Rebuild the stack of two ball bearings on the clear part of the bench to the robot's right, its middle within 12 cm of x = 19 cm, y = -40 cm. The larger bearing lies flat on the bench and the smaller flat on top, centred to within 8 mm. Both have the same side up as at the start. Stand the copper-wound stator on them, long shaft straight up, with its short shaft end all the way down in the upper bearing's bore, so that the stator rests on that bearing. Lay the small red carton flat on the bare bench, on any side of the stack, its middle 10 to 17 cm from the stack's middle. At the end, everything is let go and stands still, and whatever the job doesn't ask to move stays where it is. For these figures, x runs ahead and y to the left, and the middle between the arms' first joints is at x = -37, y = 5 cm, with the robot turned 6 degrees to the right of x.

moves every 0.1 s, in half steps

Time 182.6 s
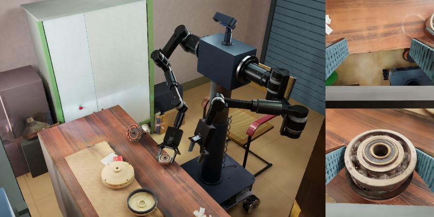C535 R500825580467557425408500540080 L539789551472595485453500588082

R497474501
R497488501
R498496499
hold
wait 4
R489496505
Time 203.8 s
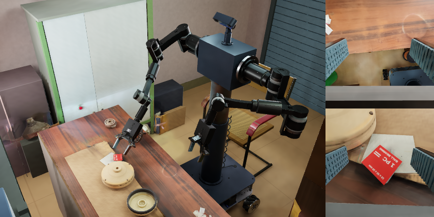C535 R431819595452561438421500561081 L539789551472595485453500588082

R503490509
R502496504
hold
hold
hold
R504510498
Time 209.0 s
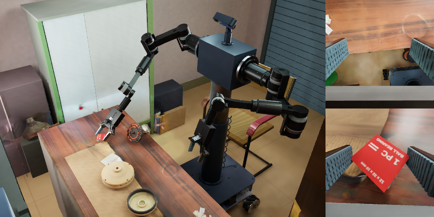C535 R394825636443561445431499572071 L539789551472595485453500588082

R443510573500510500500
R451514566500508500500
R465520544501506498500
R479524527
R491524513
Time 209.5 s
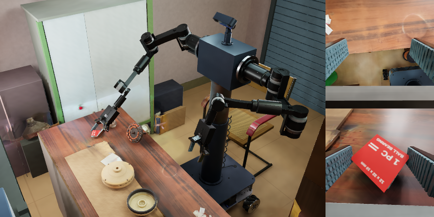C535 R384829649440562449435499576071 L539789551472595485453500588082

R498522503
R500514500
R500508500
R500504500499500502514
R501502498499500502514
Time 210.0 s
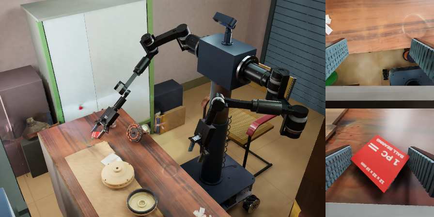C535 R383832649440561449435500576075 L539789551472595485453500588082

R502502501502500501512
R500500500500500500505
hold
hold
hold
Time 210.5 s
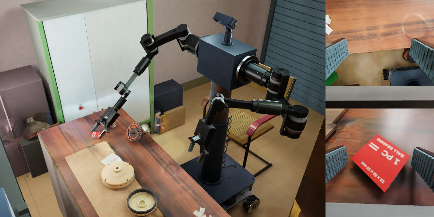C535 R384832649439561449435500576082 L539789551472595485453500588082

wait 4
R499490504
R496480509
R505472513505498503500
R514468515507496507500
R526464518514486515500
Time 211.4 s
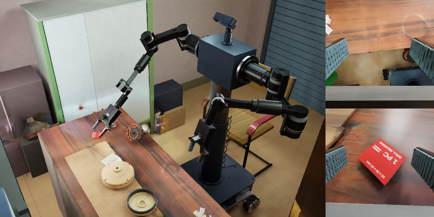C535 R387826651439561449432494573082 L539789551472595485453500588082

R535464526523480520500
R549470531530472527500
R557478534538464533500
R559482535542462538475
R561482532543460544475
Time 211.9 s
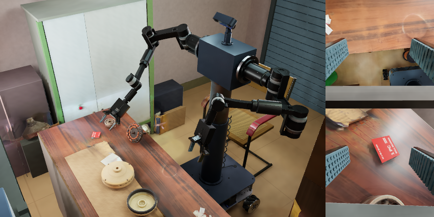C535 R401819658437559450423452542068 L539789551472595485453500588082

R563482528543460546481
R566482528542460545500
R567484526541462547507
R567484526541464550500
R573486521540466551500
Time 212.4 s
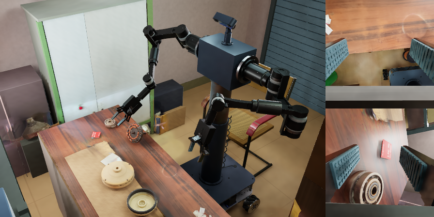C535 R417815664431550447444417494056 L539789551472595485453500588082

R574488519540466551500
R578492517542468552500
R581494516541470554500
R586496505540470551500
R588498499541470550500
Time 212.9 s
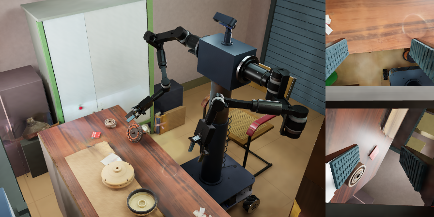C535 R439811668426534442504416446056 L539789551472595485453500588082

R583502491545470548500
R578506488549472545500
R569510477550472541500
R562514469551472539500
R550514459550472536500
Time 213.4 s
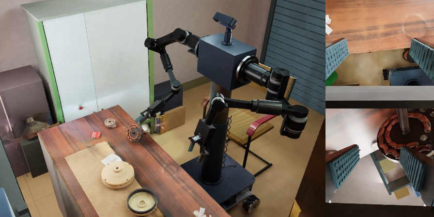C535 R457814663429532437550461423056 L539789551472595485453500588082

R543512452551472532500
R534510453544476525500
R525510459535480519500
R517508471523486513500
R511504481514492507500
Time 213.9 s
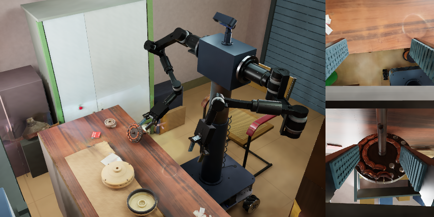C535 R464816653433539437568497427056 L539789551472595485453500588082

R504502491507496504500
R501500496
hold
hold
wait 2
R497504498
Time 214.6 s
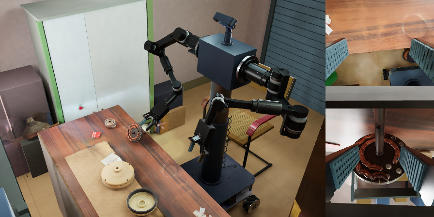C535 R464817652434540437569501428056 L539789551472595485453500588082

R493508496
R488514489
R482520483
R480522479500500500482
R479522478500500500482
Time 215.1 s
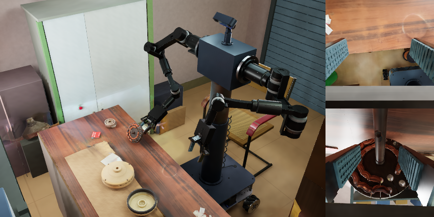C535 R460822649434540437569501428043 L539789551472595485453500588082

R481518482500500500486
R486512485
R491508489
R495504494
R498502496500500500464
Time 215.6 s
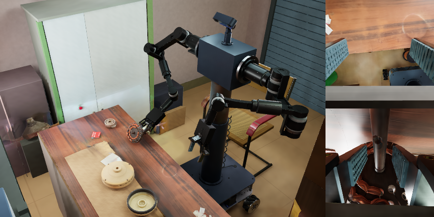C535 R457824646434540437569501428035 L539789551472595485453500588082

R499500497500500500464
R500500500500500500475
R500500500500500500486
R500500500500500500486
R500500500500500500486
R499490497
R497482493
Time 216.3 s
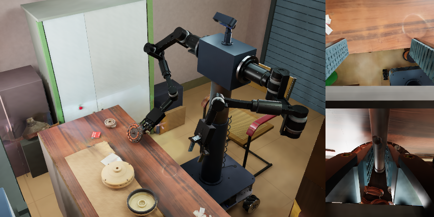C535 R457824646434541437569501428015 L539789551472595485453500588082

R492470490
R488456489
R486452488
R485454487
R488464489
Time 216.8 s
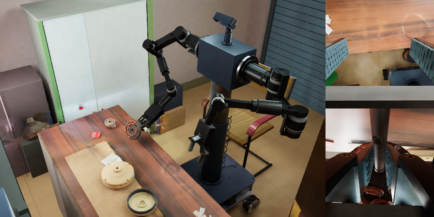C535 R455815643434541437569500427015 L539789551472595485453500588082

R491474492
R496486495
R497492498
hold
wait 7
R496498502496502495490
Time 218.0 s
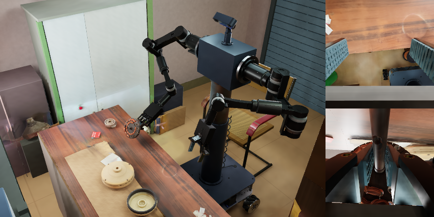C535 R454812642434541437569500427015 L539789551472595485453500588082

R493498507490506490490
R485496512482514483490
R478494514478518475490
R470490519469524467490
R463488526464530461490
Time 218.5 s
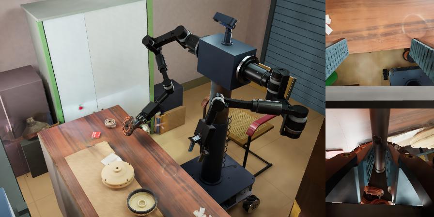C535 R449810646433543439551467421015 L539789551472595485453500588082

R459488528460532459490
R458488530459534458490
R458488530460536459490
R459486528459536458490
R459486528458536459490
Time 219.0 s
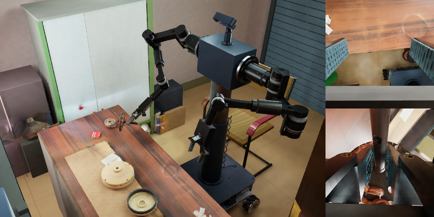C535 R438807653432547444502425434015 L539789551472595485453500588082

R458488530459536460490
R456488533459536460490
R452488535458538462490
R453486533458538462490
R457486531458538462490
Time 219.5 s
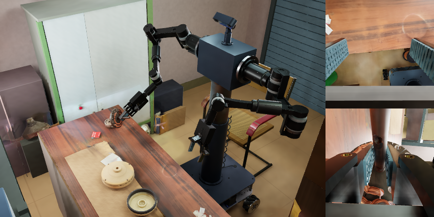C535 R427804661431551449453415477015 L539789551472595485453500588082

R460486531457538464490
R461488529455538462490
R461488529455536462490
R461486529457538464490
R460486531457538464490
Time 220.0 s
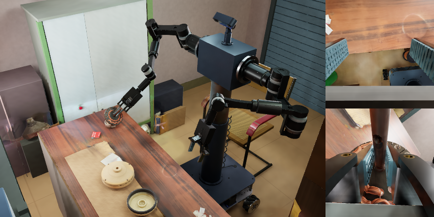C535 R418801669432555451428439533015 L539789551472595485453500588082

R459488528454538464490
R459488528454540464490
R462488527456538465490
R466492525461534469490
R470496523467530473490
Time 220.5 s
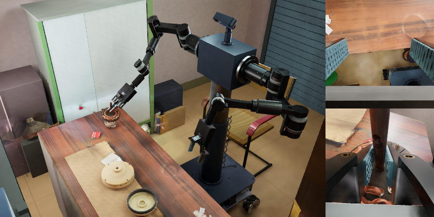C535 R408799676433557453434484574015 L539789551472595485453500588082

R479504517475522480490
R485512512480516487490
R495516504488508492490
R501518496496502495490
R502514497
